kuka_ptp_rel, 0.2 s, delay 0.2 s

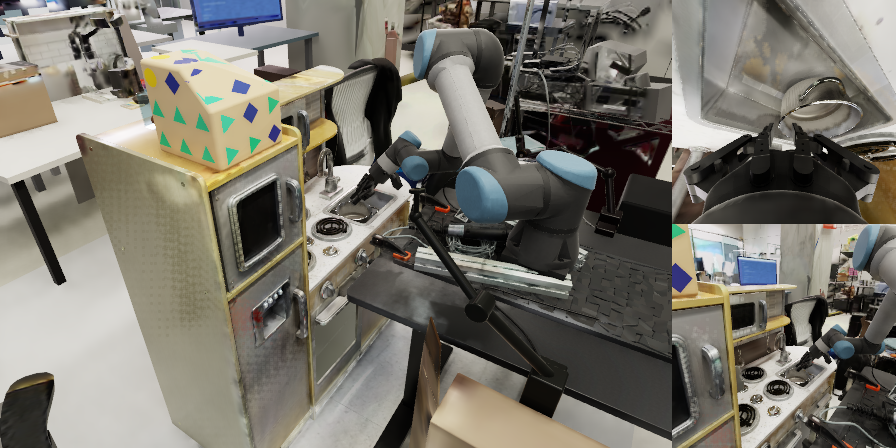R joints -225 -27 96 -164 -50 99, 657 -247 76, 50 40 -77, -61 79 1, 29. Camera -86 940 869, 48 -69 -54, -82 -57 0

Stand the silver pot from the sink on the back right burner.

PTP_REL {A1 0.02, A2 0.18, A3 -0.07, A4 -0.13, A5 0.00, A6 0.02}
GRIP(29.6)
